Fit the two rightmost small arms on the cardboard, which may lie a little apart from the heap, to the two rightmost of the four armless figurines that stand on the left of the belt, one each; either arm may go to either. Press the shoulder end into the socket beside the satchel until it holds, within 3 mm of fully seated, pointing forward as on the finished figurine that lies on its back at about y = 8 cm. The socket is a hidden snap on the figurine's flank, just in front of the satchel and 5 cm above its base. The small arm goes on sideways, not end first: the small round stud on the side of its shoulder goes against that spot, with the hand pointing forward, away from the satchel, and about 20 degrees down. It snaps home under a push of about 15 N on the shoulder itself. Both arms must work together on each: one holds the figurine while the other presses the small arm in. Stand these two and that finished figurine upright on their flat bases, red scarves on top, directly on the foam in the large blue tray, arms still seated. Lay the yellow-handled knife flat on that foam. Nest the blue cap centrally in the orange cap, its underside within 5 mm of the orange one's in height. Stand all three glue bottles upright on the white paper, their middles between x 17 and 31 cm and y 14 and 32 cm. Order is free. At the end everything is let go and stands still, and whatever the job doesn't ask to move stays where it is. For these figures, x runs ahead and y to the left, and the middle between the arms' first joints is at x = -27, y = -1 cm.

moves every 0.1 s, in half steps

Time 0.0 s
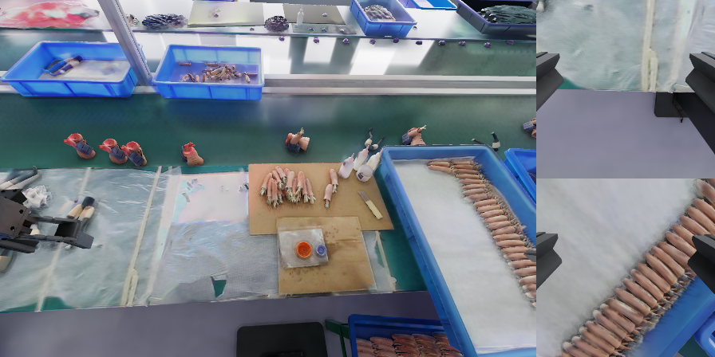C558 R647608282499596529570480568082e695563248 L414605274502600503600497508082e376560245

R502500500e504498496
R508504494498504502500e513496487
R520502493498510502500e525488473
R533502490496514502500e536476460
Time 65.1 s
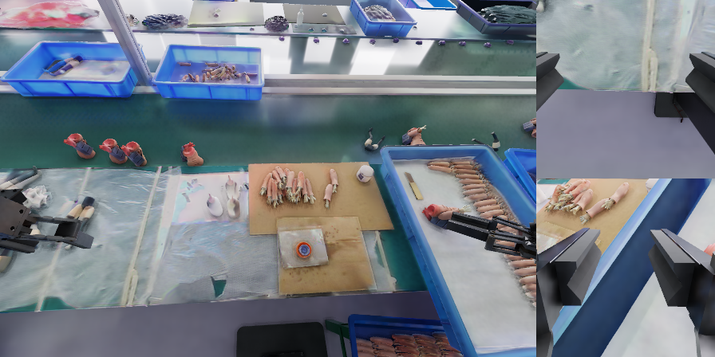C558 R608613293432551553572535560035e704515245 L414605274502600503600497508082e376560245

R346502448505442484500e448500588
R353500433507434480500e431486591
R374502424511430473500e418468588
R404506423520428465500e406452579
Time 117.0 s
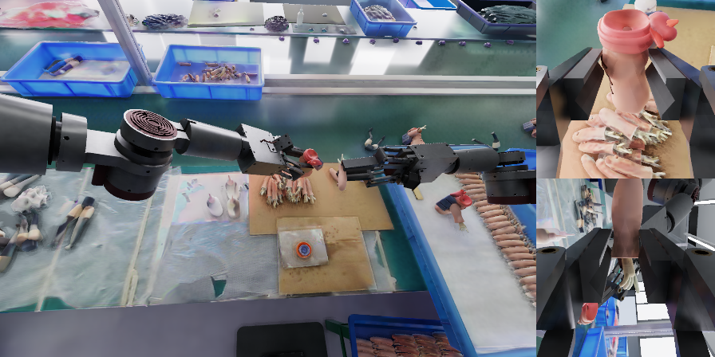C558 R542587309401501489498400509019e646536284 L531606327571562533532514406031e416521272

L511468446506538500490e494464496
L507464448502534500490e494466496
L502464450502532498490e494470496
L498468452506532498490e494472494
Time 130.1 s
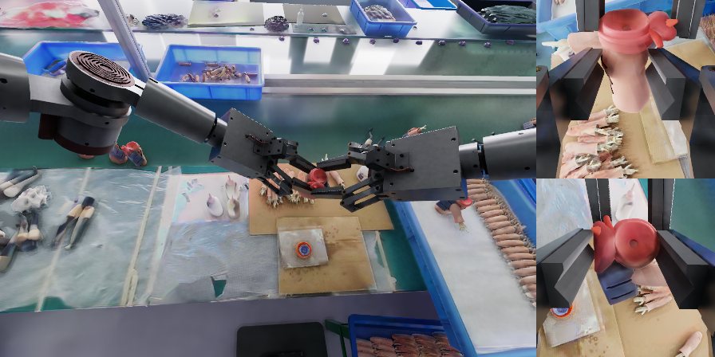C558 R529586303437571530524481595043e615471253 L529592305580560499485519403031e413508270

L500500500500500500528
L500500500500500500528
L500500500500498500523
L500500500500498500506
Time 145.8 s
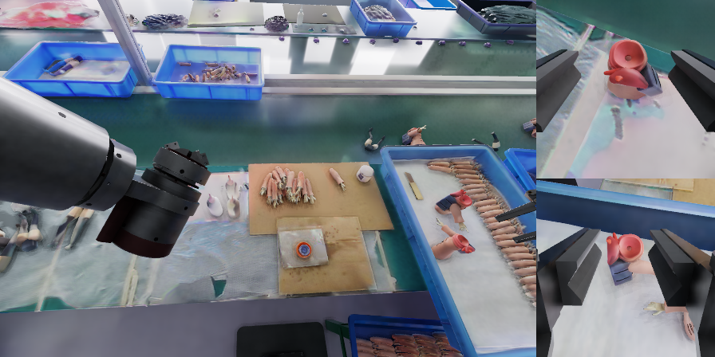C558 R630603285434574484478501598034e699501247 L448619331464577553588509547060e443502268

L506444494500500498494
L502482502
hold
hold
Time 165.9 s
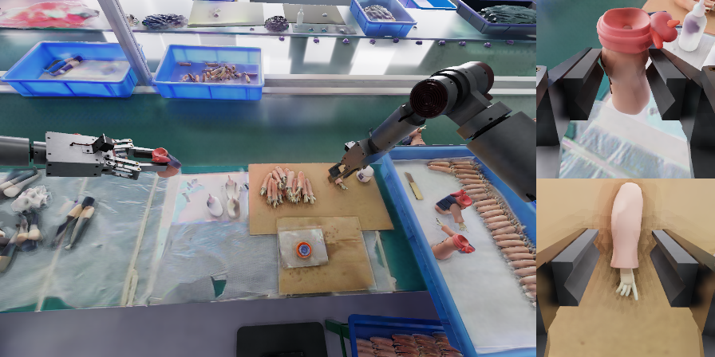C558 R562641339492598519593500537037e610557273 L439614332570560539549499413032e365541238

R498510500
R498508500
R500504500500502500463
R500500500500502500463
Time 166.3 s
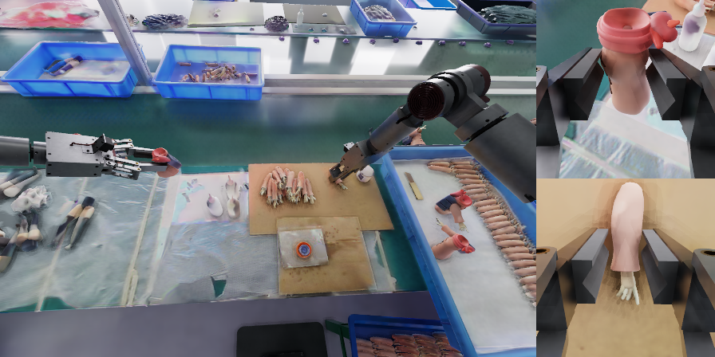C558 R562642339492598520593500537022e610557273 L439614332570560539549499413032e365541238

R500500500500500500476
R500500500500500500481
R500500500500500500481
R500500500500500500481
R500458500
R500416500
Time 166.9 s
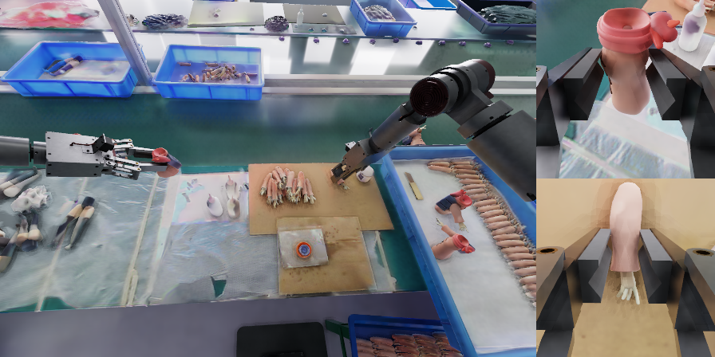C558 R563637338493598519593500537019e610556273 L439614332570560539549499413032e365541238

R500442504
R500484504
hold
hold
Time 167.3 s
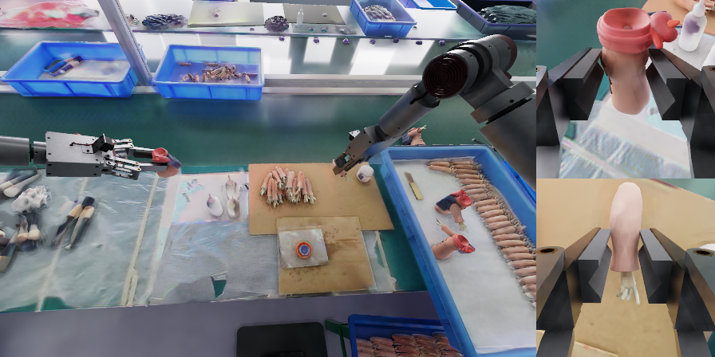C558 R562631340492598520593500537019e611555274 L439614332570560539549499413032e365541238

R498490492508486502490
R495482484518472503490
R497486480518468503490
R497486482518468503490
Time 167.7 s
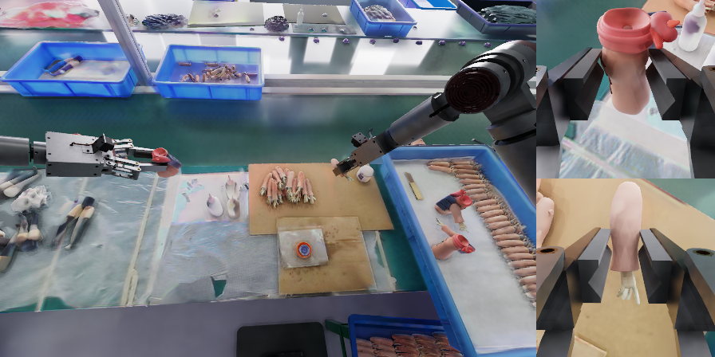C558 R560626337485594529584497554019e619564272 L439614332570560539549499413032e365541238

R497484484518470503490
R497484484518470503490
R495482486518470503490
R495482486518470503490
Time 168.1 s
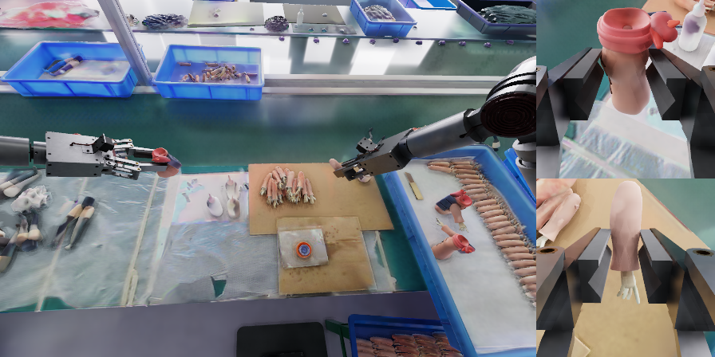C558 R558622333474589537569490572019e629570270 L439614332570560539549499413031e365541238

R495482486518470505490
R497482486518470503490
R497482486518470503490
R493480486518470505490
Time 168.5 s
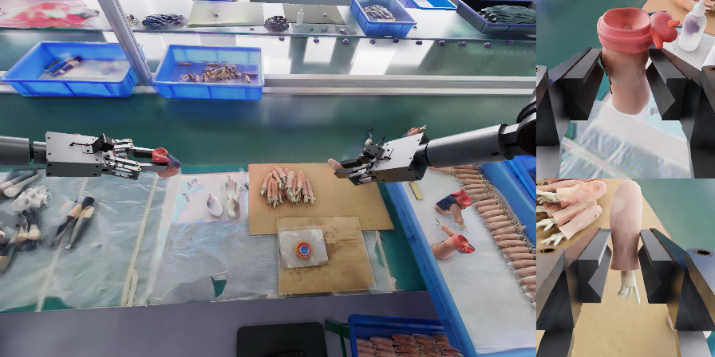C558 R555617330462582542550481584019e640574269 L439614332570560539549499413031e365541238

R495482486518470503490
R495482486518470503490
R495480486518470505490
R495480486518470505490
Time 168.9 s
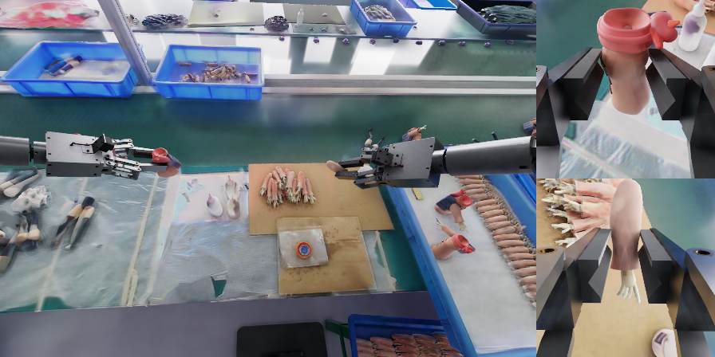C558 R553612327449575542530469590019e650575267 L439614332570560539549499413031e365541238

R497482486518470503490
R495480486518470503490
R495480486518472505490
R495480486518472505490
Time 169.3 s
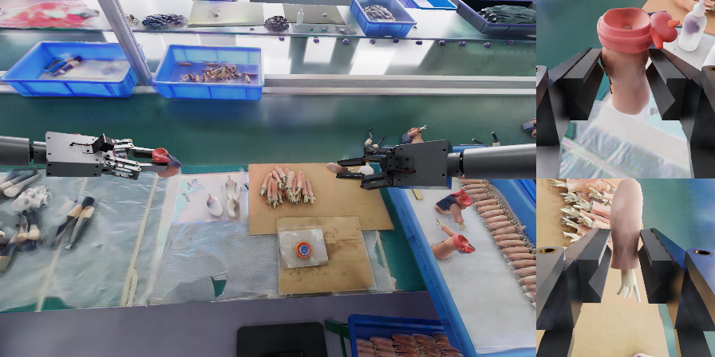C558 R551607323437567539509456589019e659574265 L439614332570560539549499413031e365541238

R495480486518470503490
R493478486518470505490
R493478486516472505490
R495480486516472505490
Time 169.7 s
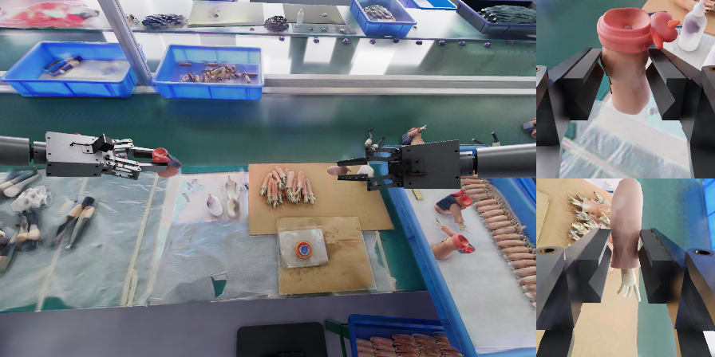C558 R548602319427560532489443582019e666572264 L439615332570560539549499413031e365541238

R493480486518470505490
R493480486516470505490e518486501
R491478486516470505490e512486505
R493476486516472505490
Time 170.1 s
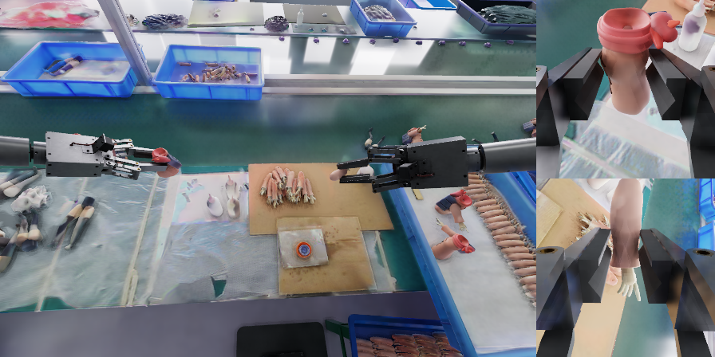C558 R547598315419554521473432568019e669571263 L439615332570560539549499413031e365541238

R491476486516472505490
R491478486516470505490
R491476486516470505490
R489474483516470505490
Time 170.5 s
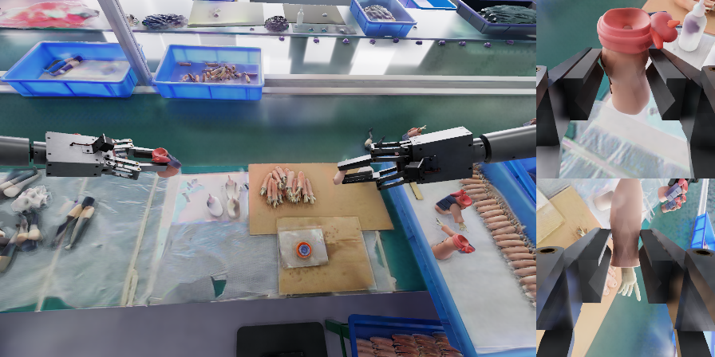C558 R545594312414550508460423550019e667570265 L439615332570560539549499413031e365541238

R487474483518470505490
R487474483518470505490
R489472483516470505490
R489472483516470505490
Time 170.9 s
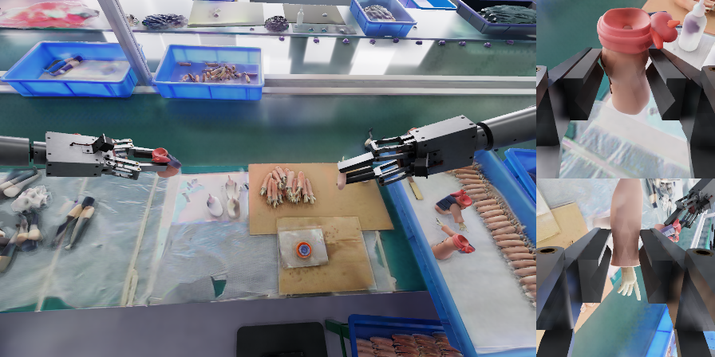C558 R543589309412547495453416528019e662568268 L439615332570560539549499413031e365541238

R490482492508482502490
R496492498
hold
hold
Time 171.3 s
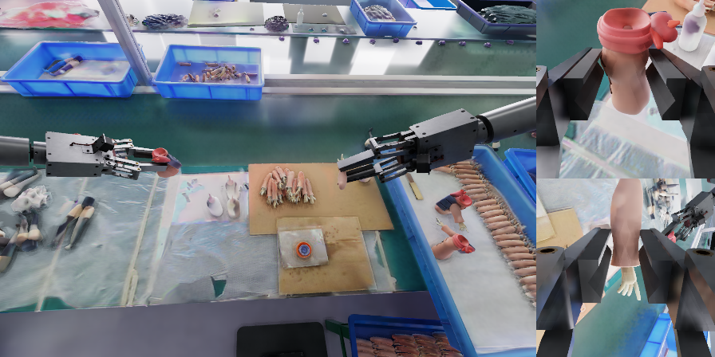C558 R543587308412547491453415525019e659567270 L439615332570560539549499413031e365541239

hold
L530494501500504500490e507500512
L612480500502514496490e528502541
L711456490508530492490e558500575
L778430468514542495490e587486600
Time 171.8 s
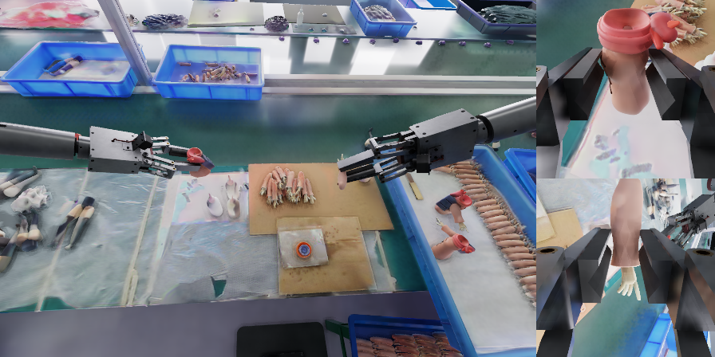C558 R543587308412547491453415525019e659567270 L470610330577557530536501407031e373540248

L800412435520548499490e609462608
L779410406524550503490e619440598
L730422393524546507490e616430578
L665444402522538509490e598432551
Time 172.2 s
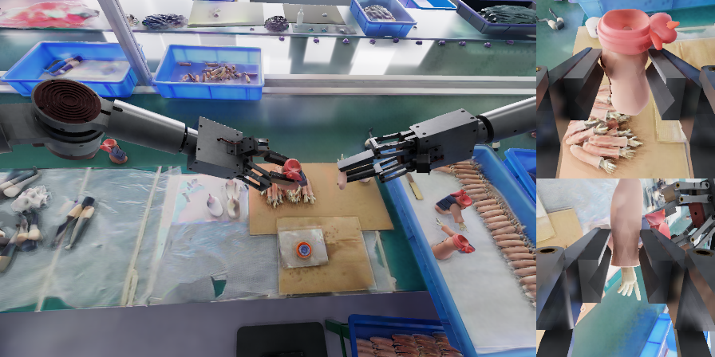C558 R543587308412547491453415525019e659567270 L522595310582557511503515401031e395530266

L593468435516524507490e561454527
L535486474508508502490e524480509
L508496494
hold
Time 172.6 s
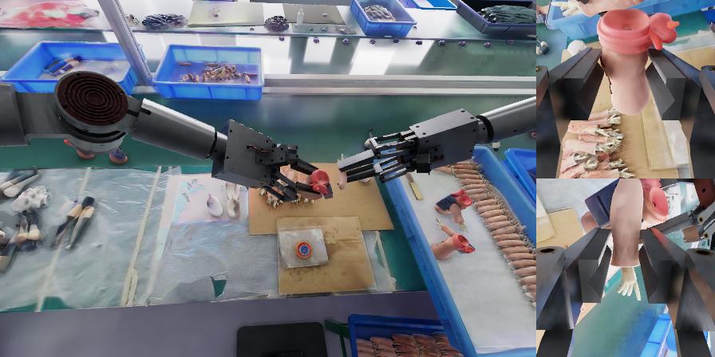C558 R543587308412547491453415525019e659567270 L530592304581558509496521402031e401525269

hold
hold
R496504504500502500490e500504498
R492512510500504502490e496508496
R492514510e496510496
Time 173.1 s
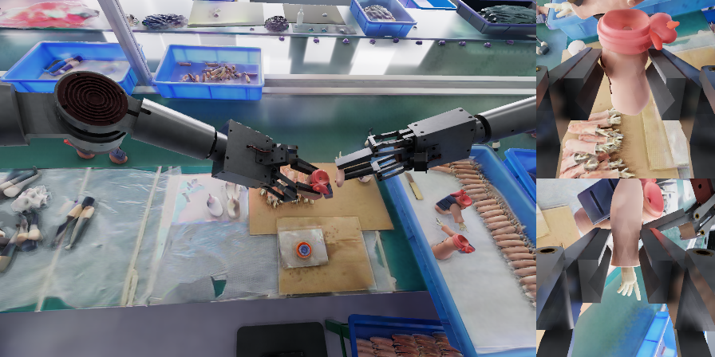C558 R541587309411545492454415525019e659567270 L530592304581558509496521402031e401525269

R496508504e496506498
hold
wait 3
R500502500
R500504500500502498490
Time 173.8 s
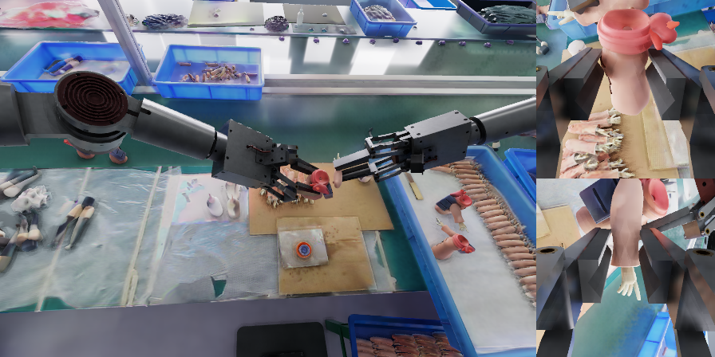C558 R541588309411545493454415525019e658568270 L530592304581558509496521402031e401525269

R500504502
R500504502
R500506502
R500504500
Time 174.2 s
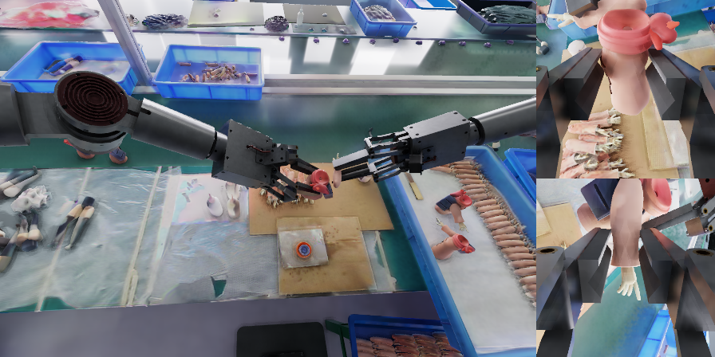C558 R541589310411546493454415525019e658568270 L530592304581558509496521402031e401525269

R500504500
R496502502
hold
R496500500506496498490
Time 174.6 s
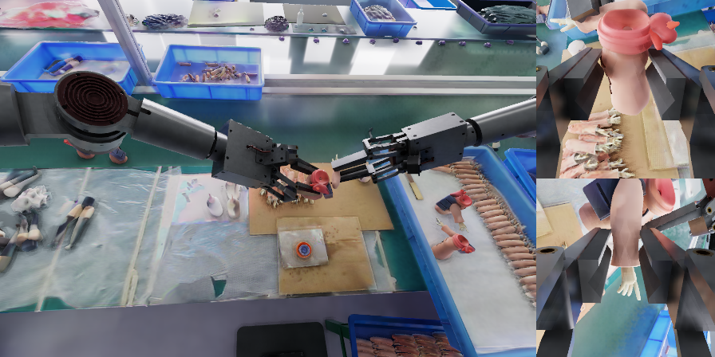C558 R540590310412546493453415525019e658569270 L530592304581558509496521402031e401525269

R496502500512494499490
R498500500508496500490
R498502500496502500490
R496502500488506499490
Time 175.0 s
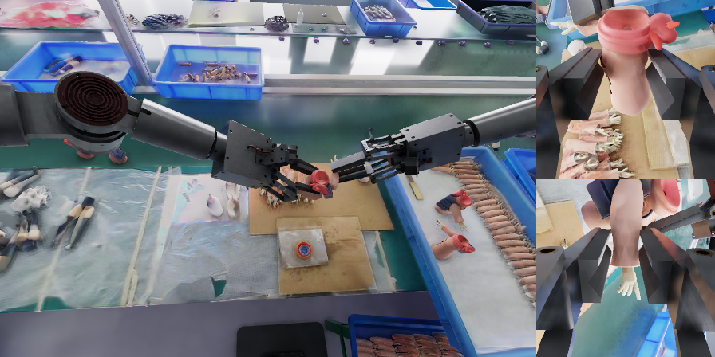C558 R540591310412547493453415523019e657568270 L530592304581558509496521402031e401525269

R496500500488508499490
R496500502488508499490
R496502500498500500490
R496502500510494500490
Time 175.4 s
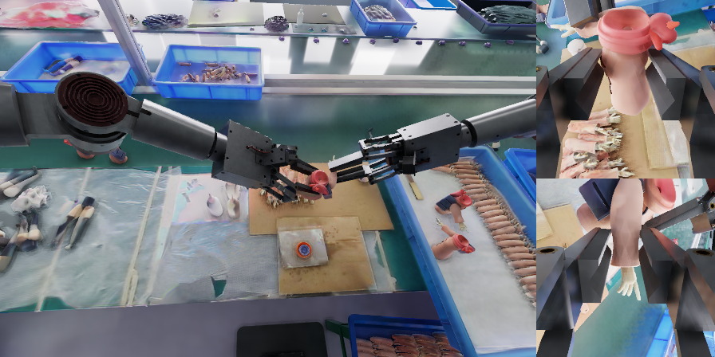C558 R539591310412547493454416528019e657569270 L530592304581558509496521402031e401525269

R496502502514492501490
R498502502514492501490
R496502500500500500490
R496502500488506499490
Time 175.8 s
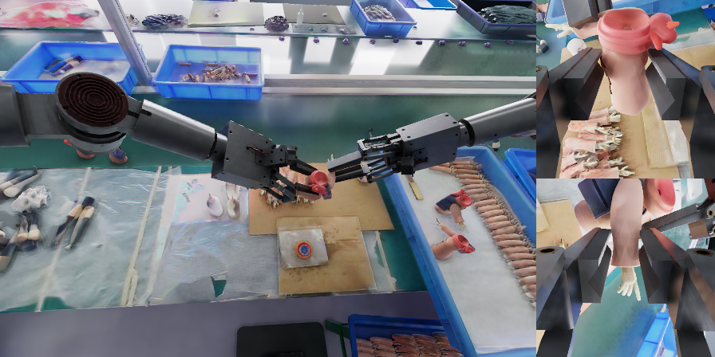C558 R538591310412547493453415523019e656569270 L530593304581558509496521402031e401525269

R496502500488508499490
R496500502486508499490
R498502502498500500490
R496500500508496500490
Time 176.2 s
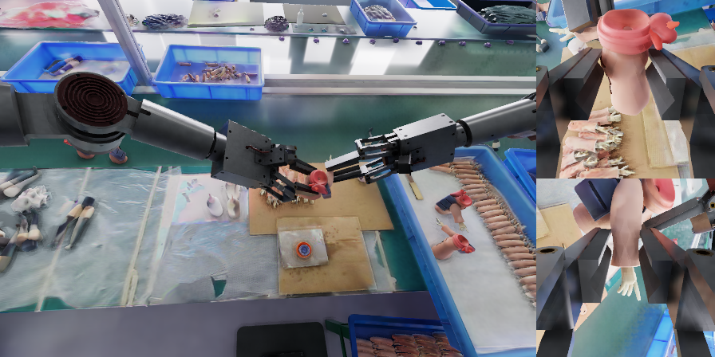C558 R538591310412546493454416529019e655569270 L530592305581558509496521402031e401525269

R496502500508496500490
R496502500506496500490
R496502500
R496502500502498500490
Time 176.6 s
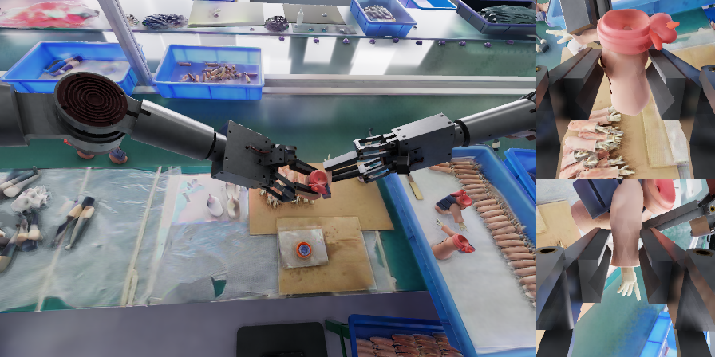C558 R537591311412546493454415525019e655569270 L530593305581558509496521402031e401525269

R496502500
R496502502498502500490
R496502500
hold
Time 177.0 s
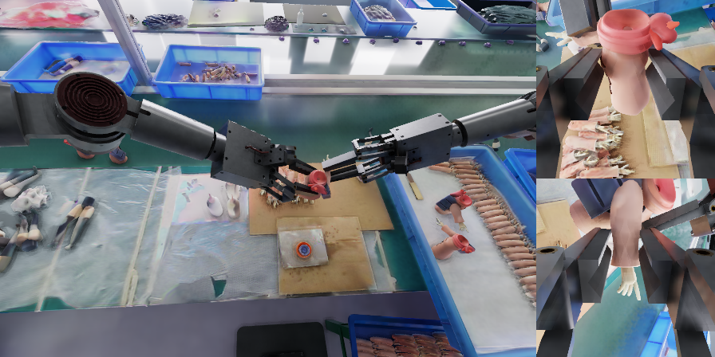C558 R536591311412546493453415525019e654569270 L529593305581558509496521402031e401525269

hold
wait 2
R500502500498500500514
R500500502498500500511
R498500500500500500508
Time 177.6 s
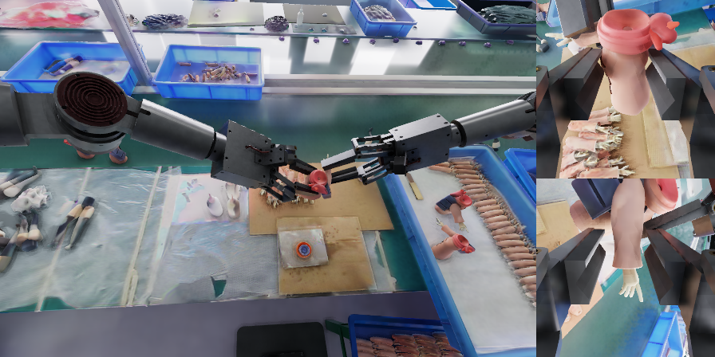C558 R536592311412546493453415525029e654569270 L530592305581558509496521402031e401525269

hold
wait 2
R508496498504506500500
R518494495506510502500
R526498495510514502500
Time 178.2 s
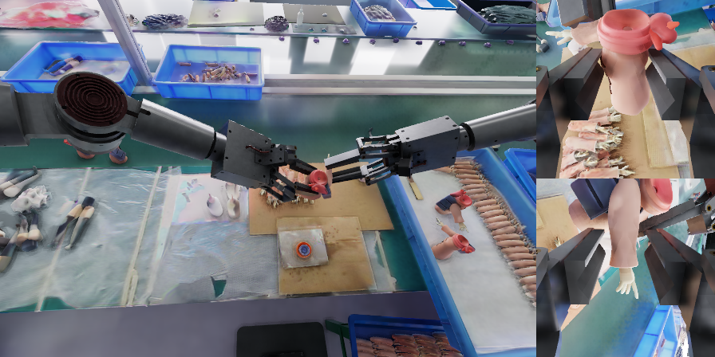C558 R538590310411545499456414525029e659570268 L530592305581558509496521402031e401525269

R526500495512518503500
R518498491514520503481
R513498489514522503481
R505500488516520503484
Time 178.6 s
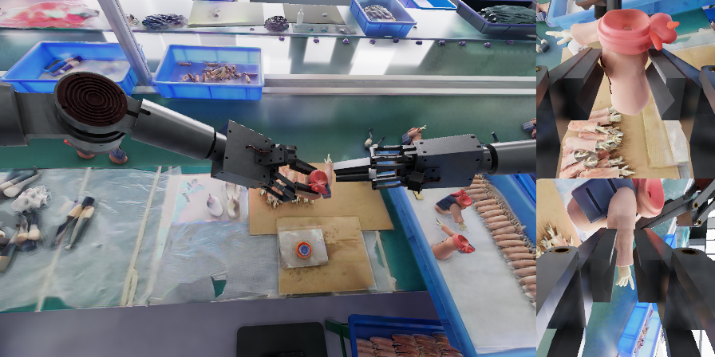C558 R540588308411542518463410523009e669573261 L530592305581558509496521402031e401525269

R499502488516520503494
R492502494510510502500
R490506500
R490504502
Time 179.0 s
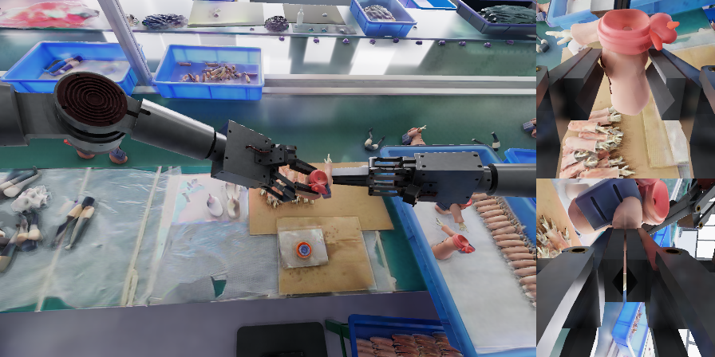C558 R539589307412539525465409521001e671576257 L530592305581558509496521402031e401525269

R490502502
R490502502
R490502502
R490502502
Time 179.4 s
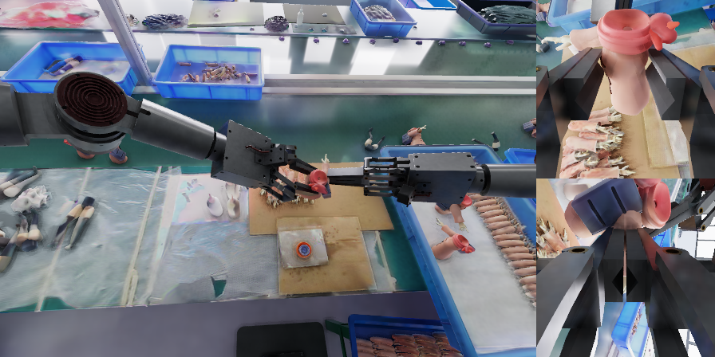C558 R537590307412539525465409521001e670577258 L530592305581558509496521402031e401525269

R488502501
R494500502
hold
R506496498
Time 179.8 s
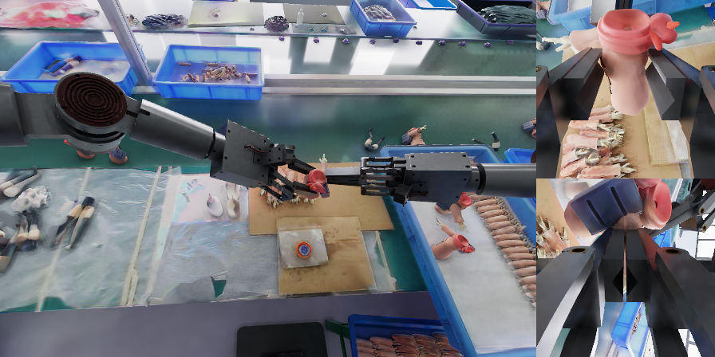C558 R537591308412540526465409520001e669577258 L529593305581558510497521402031e401525269

R512496497
R520496497
R524494495
R516492495486512499500
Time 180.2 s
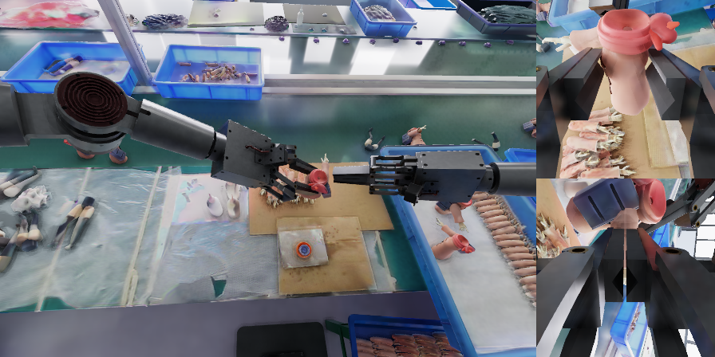C558 R540589307412540526466409524001e672575258 L530592305581558510497521402031e401525269

R506490494474522499500
R502486494476522499508
R500486492474522501508
R498486492474520501517
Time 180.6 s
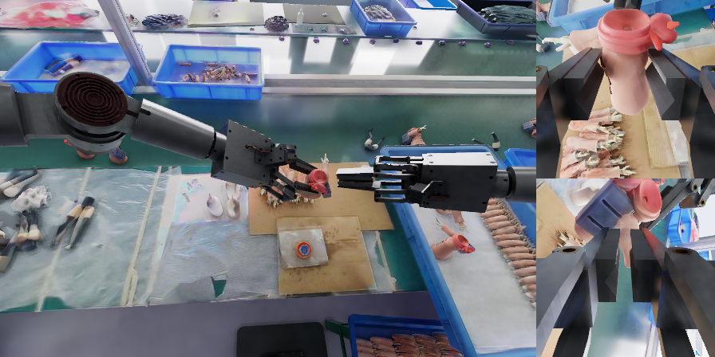C558 R541588305417547531472418550010e669574260 L530592305581558510497521402031e401525269

R496486492476520499513
R494484492474522499519
R494482494474522501514e462484530
R492484494474522501520e462482530
